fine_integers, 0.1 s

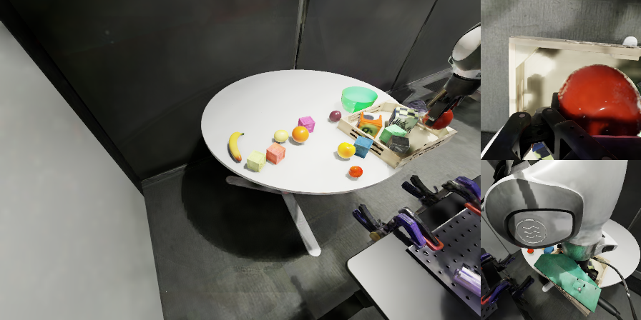R 401 -325 111, -1 -2 -100, -7 100 -2, 72. Camera 162 530 574, 64 -25 -73, -43 -90 -8
40087,-32469,11062,1025,-31289,282,7205

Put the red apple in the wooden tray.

40662,-32600,11036,1007,-31408,44,3160
